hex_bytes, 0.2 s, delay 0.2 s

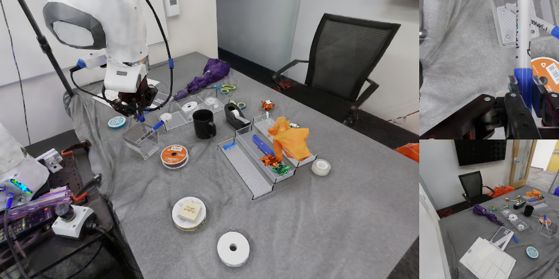R -234 376 535, -21 95 21, 73 1 68, 17. Camera 615, -4 67 74, 100 6 0

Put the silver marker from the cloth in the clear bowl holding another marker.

8418098BD7F16287CDFFA
